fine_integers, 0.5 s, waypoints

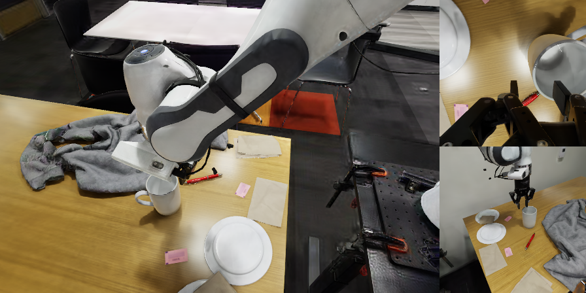R 685 58 168, 0 0 -100, 98 -21 0, 44. Camera 477 406 696, 16 -67 -73, -97 -23 -1
68530,5812,16763,-24398,-19783,5,4440

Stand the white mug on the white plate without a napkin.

68902,6368,9926,-24399,-19725,60,4393
